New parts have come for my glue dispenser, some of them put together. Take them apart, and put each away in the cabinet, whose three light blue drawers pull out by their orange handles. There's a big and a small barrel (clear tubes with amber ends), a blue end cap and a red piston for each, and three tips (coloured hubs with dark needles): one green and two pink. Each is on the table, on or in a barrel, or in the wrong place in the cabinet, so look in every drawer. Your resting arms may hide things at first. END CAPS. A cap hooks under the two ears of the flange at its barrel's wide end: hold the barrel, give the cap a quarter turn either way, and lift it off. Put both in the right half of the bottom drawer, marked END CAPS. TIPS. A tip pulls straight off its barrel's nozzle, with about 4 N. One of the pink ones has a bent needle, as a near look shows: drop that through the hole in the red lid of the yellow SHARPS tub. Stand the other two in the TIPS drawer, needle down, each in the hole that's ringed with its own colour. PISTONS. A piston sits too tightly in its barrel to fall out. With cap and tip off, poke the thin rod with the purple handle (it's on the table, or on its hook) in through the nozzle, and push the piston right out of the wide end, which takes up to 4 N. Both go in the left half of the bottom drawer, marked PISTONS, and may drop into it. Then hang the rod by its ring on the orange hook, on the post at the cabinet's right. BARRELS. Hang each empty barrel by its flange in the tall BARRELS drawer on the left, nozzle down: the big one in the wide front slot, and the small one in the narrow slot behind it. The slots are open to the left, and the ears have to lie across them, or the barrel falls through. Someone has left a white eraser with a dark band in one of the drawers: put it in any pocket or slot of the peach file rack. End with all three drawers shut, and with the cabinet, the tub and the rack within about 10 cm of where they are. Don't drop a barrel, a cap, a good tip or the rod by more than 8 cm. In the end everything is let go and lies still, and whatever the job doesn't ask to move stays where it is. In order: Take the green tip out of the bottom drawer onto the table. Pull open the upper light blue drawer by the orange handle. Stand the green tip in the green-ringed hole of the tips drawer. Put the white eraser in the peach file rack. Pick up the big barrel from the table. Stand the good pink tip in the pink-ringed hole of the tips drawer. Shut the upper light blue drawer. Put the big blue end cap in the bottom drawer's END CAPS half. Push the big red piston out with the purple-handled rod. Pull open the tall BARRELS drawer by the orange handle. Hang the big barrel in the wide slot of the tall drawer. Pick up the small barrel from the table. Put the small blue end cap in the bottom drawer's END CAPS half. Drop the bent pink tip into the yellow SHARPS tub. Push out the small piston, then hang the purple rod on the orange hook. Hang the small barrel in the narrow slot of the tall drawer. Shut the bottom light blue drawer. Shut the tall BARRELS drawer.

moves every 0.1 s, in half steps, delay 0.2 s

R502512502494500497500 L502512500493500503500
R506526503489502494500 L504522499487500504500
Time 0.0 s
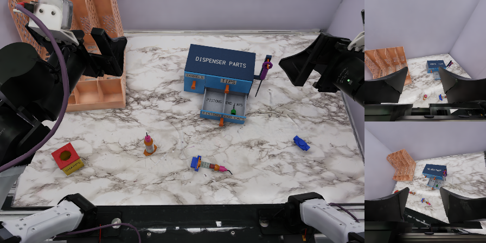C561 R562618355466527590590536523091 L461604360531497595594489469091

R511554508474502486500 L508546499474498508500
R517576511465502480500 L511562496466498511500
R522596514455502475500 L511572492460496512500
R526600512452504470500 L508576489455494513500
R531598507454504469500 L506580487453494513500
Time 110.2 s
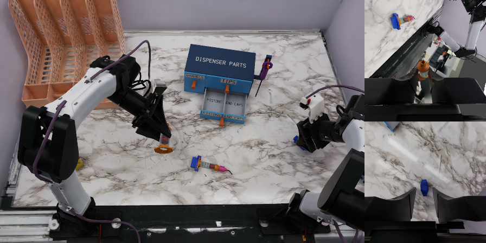C561 R597714360464578552579496561050 L491680343580548464554416509027

R502492498498492510500
R496492501500492510500
R493492503500494510500
R493492503502496510500
R493490505502496510500
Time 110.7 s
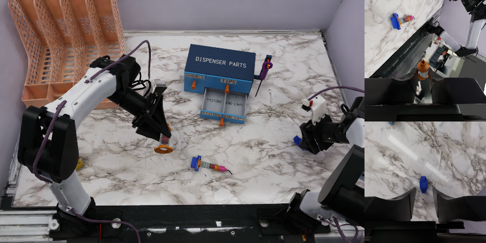C561 R598714358463579549578497563050 L491680343580548464554416509027

R493492505502498510500
R493492505500498510500
R493494503501498508500
R496496501
hold
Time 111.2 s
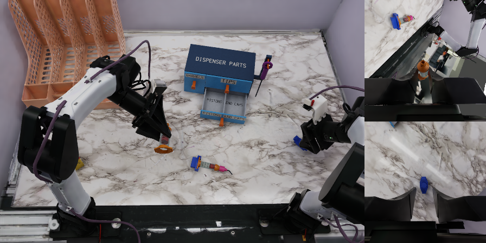C561 R598714359460577549577499564050 L491680343580548464554416509027

hold
hold
hold
hold
R500512502
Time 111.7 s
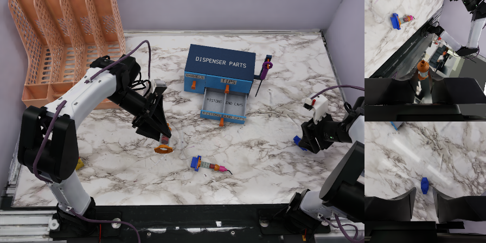C561 R597713359458576549576501564050 L491680343580548464554416509027

R499524504
R497536506
R495544505
R492548501
R492542499
R492536501
R490530500
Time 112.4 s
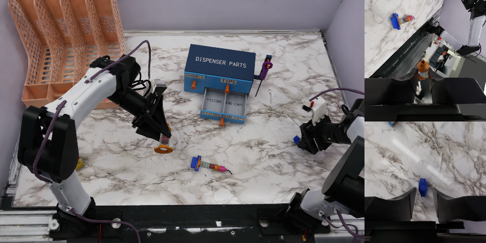C561 R598718360458576550577500564050 L491680343580548464554416509027

R490530498
R488532496
R488534496
R487528494
R489522494
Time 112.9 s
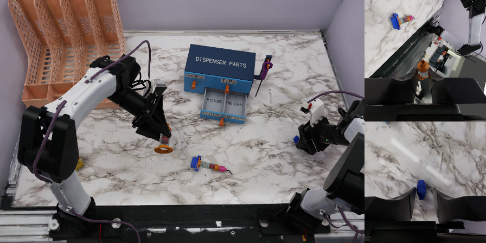C561 R598721361459576550577499564050 L491680343580548464554416509027

R491518494
R489516492
R489516490
R487516490
R491514491
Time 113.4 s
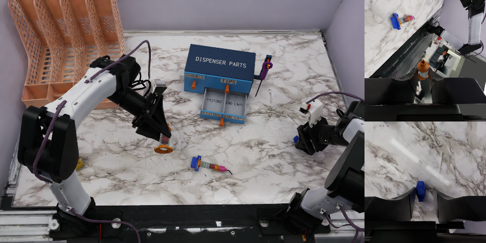C561 R598722361459576551577499564050 L491680343580548464554416509027

R497508495
R502504498
hold
R502502498
hold
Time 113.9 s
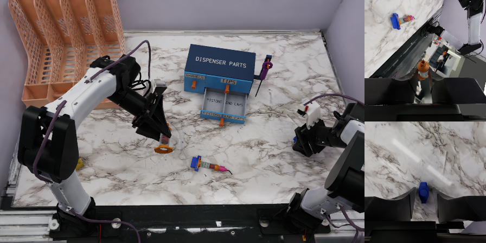C561 R597724361458576550577501564050 L491680343580548464554416509027

hold
hold
hold
R500500498500500500460
R500500498500500500460
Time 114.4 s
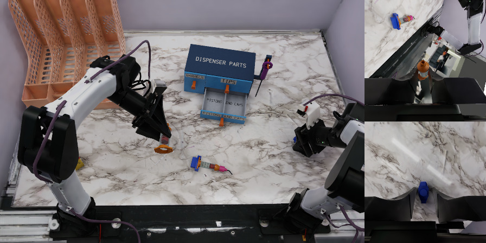C561 R597724360459577549577500564050 L491680343580548464554416509027

R500500500500500500461
R500500500500500500475
R500500500500500500474
R500500500500500500474
R500492500
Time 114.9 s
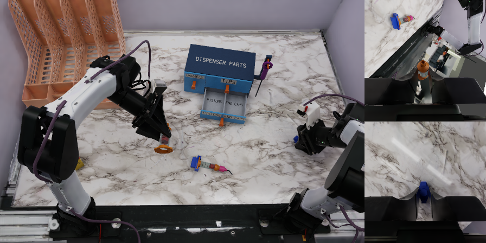C561 R597724360459577549577500564027 L491680343580548464554416509027

R500482498
R503460494
R505436493
R511424496
R514424500505498497490
R511450496
R507472493
R507482497
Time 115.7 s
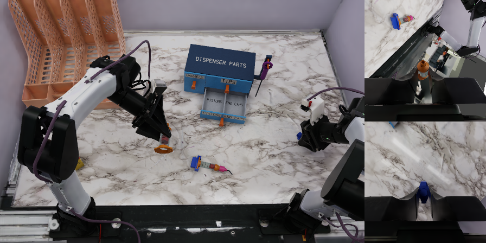C561 R597716359459577549577500564027 L491680343580548464554416509027

R508482503
R511482506
R511480508507500497490
R511482508507500497490
R507486507
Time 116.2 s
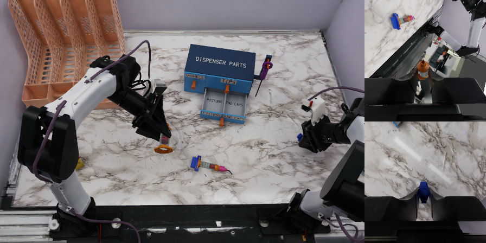C561 R597715358458577547576503564027 L491680343580548464554416509027

R501492504
R500496502
hold
hold
hold
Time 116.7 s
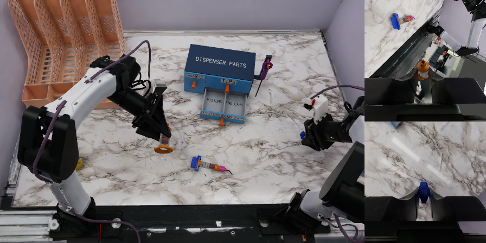C561 R598713359459577549576500565027 L491680343580548464554416509027

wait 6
R484492512
R471486520504498501490
R448476534506496499490
R434470548509496497490
R431472552509498497490
R435478555507502497490
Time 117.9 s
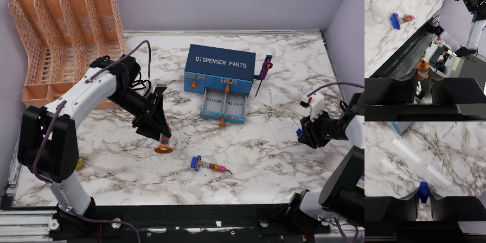C561 R593710361457576549575499567027 L491680343580548464554416509027

R440482557507506495490
R442484562507508493490
R441486568509508491490
R442488572512508490490
R442492574514510490490
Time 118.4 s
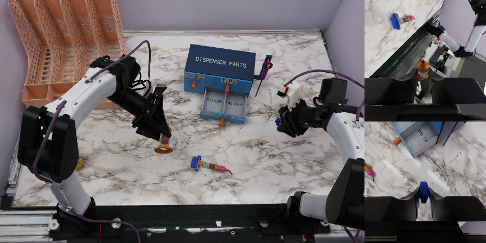C561 R576706369452573549569497572027 L491680343580548464554416509027

R442500576512510490490
R441504578514510490490
R445502576514510490490
R447504577515510492490
R450506573515510492490
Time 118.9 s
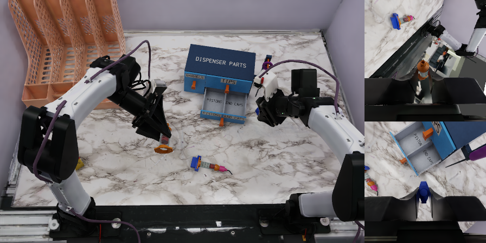C561 R561705377452572550566493574027 L491680343580548464554416509027

R455506570515510492490
R462508563515510492490
R471504556515510494490
R478504551515510494490
R481502546515510496490
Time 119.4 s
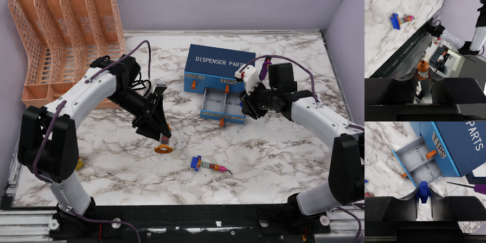C561 R551707385453571552565489575027 L491680343580548464554416509027

R481502542513508496490
R486500536511508496490
R486502536511508496490
R487502534511508496490
R485504534511508496490
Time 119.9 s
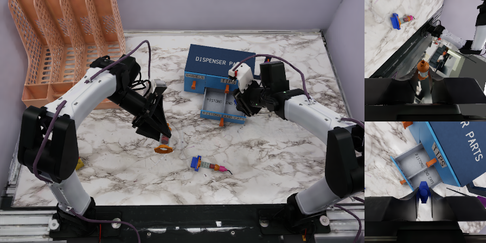C561 R547708389453570554565487575027 L491680343580548464554416509027

R487504532511508496490
R491500531511508496490
R496498528511508496490
R498498526509508495490
R498498524509508495490
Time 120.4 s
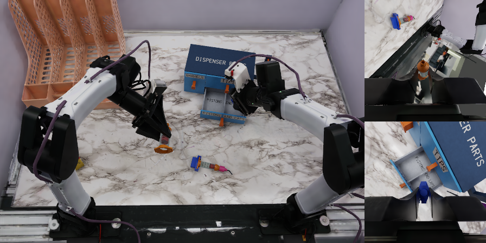C561 R545709390453570554565485575027 L491680343580548464554416509027

R496498524509508497490
R497500520507506497490
R500500514504504499490
R502498510
R501496504
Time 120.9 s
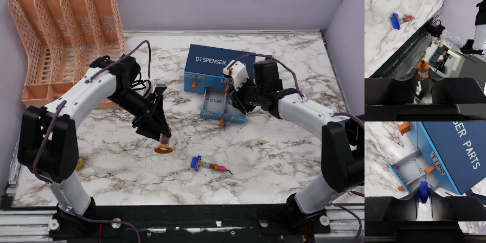C561 R545709392456569557567483573027 L491680343580548464554416509027

hold
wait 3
R500508502
R499516506
R499532516
R498544524
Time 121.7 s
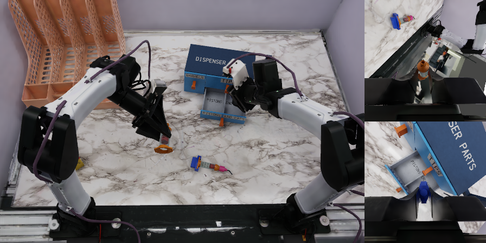C561 R545709394456568559567481572027 L491680343580548464554416509027

R498546528
R496540528
R496522524
R497510520506498501490
R500500514506498501490
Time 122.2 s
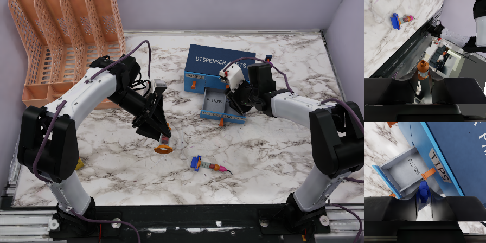C561 R544718397457570557567483572027 L491680343580548464554416509027

R500496510506498501490
R501498506
R501500504
R502502502502498500514
R504502501500498500509
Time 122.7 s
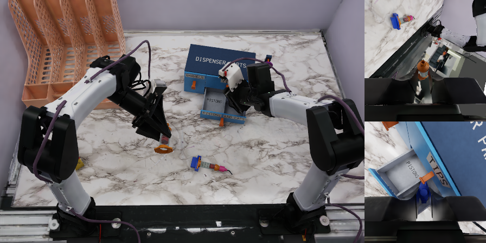C561 R544718398457569558567482572027 L491680343580548464554416509027

R504504501500498500509
R502504498
R502504498
R500504498
R501496494
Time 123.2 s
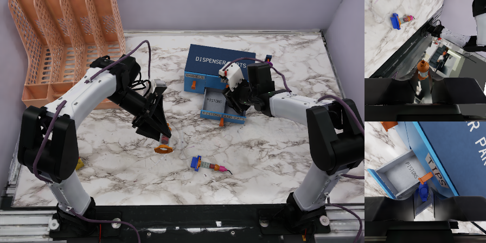C561 R544718399457568559567481572036 L491680343580548464554416509027

R501488492
R501466484
R502444476
R502432474
R500422476
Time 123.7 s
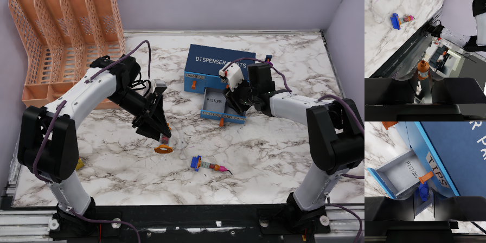C561 R544718398456569558567482572036 L491680343580548464554416509027

R499442482
R499470482
R501488484
R498492486
R498488488
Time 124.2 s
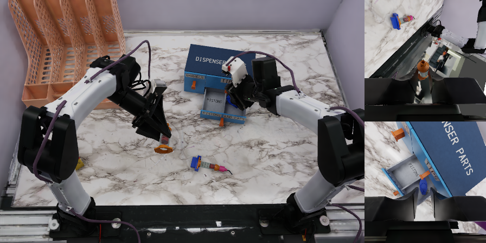C561 R545709397456567559567480572036 L491680343580548464554416509027

R498486490
R499486494
R500484498
R498488500
R500494500
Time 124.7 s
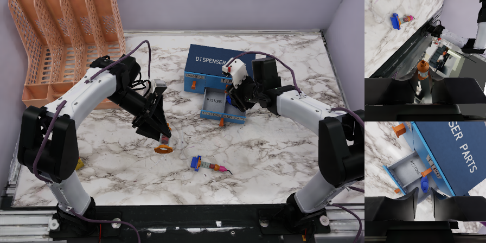C561 R545709395456569558567482572036 L491680343580548464554416509027

hold
hold
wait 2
R502500500504504501500
R506496501506508499500
R514490502514516500500
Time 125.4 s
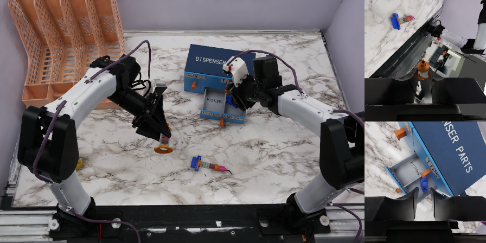C561 R545708395456568558567482572036 L491680343580548464554416509027

R518486501520522501500
R524488500524528504500
R526486502526530504500
R527484508527532506500
R527484508527532508500
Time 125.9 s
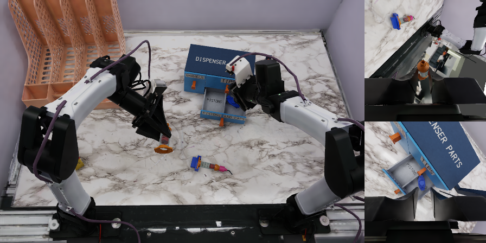C561 R547704395462563568574476563036 L491680343580548464554416509027

R527482510527532508500
R527482508527530510500
R527480508527530510500
R529482509528530513500
R527480506528530513500
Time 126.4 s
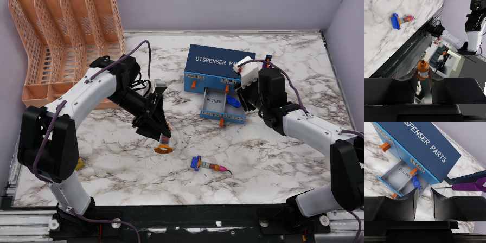C561 R551701395472551582584472546036 L491680343580548464554416509027

R527480506528530515500
R527478506528530517500
R527476506530530517500
R528476504529530519500
R528478502529530519500
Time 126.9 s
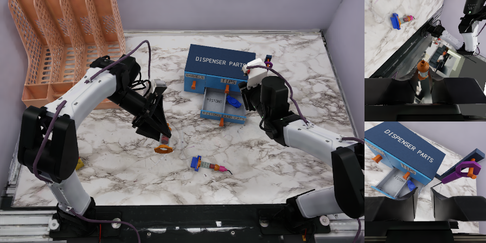C561 R556697395482537591592474528036 L491680343580548464554416509027

R530476501529530521500
R530474501531530521500
R530474501531530523500
R531474499532530525500
R533476499532530527500
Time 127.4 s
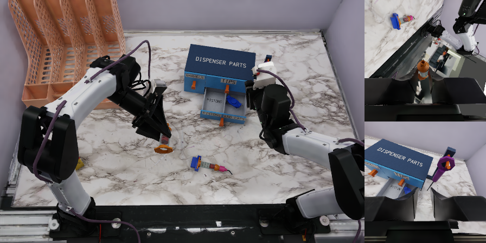C561 R560694395494521598598481510036 L491680343580548464554416509027

R533484497530530527500
R529492498523524524500
R525498496519520519500
R519504495512514512500
R513512494505510507500
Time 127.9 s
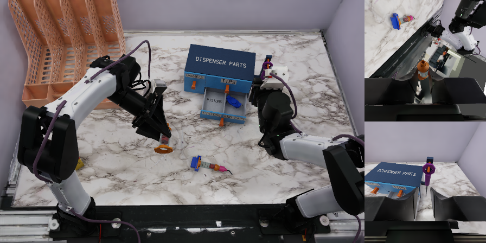C561 R564688396507503600600496493036 L491680343580548464554416509027

R509520493500506502500
R507524493
R505524493
R505526493
R505526495
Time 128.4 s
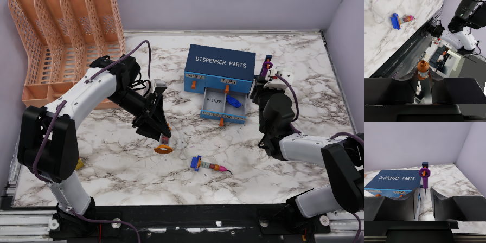C561 R565685396511498599599501489036 L491680343580548464554416509027

R503520496
R502508498
hold
hold
hold
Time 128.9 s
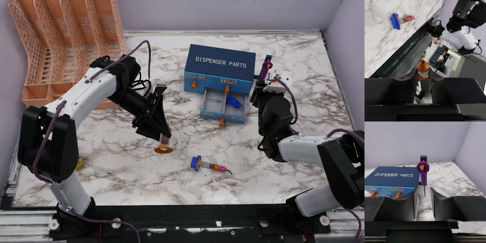C561 R566689395512500599599500488036 L491680343580548464554416509027

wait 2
R501498506500502500500
R502498512502506500500
R504498525502508500500
R503496533502506500500
R500486538504506501500
R502474537508504503500
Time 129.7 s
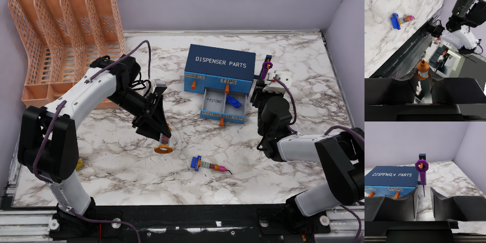C561 R566691396514502599599499486036 L491680343580548464554416509027

R503474535508504503500
R504478527506504503500
R506480527504504501500
R508480530
R509482532
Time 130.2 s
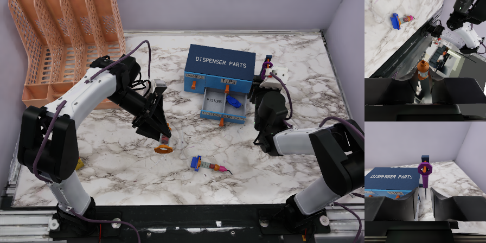C561 R565691399514501599599500486036 L491680343580548464554416509027

R510488526
R509490520
R506490515
R506490515
R506488515
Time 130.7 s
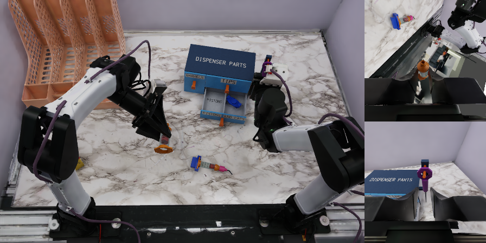C561 R566690402516500599599500484036 L491680343580548464554416509027

R506488515
R504490513
R501498508
R500506502
R500508500
hold
